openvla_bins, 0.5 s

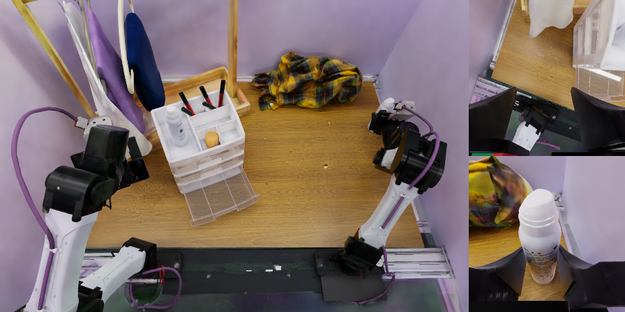R 541 -153 1100, 10 -84 53, 99 9 -6, 43. L -277 44 726, -26 -19 95, 93 -32 19, 84. Camera 958, 0 -50 -87

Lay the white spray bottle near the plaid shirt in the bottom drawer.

92 135 94 103 145 96 85 128 128 128 128 128 128 255
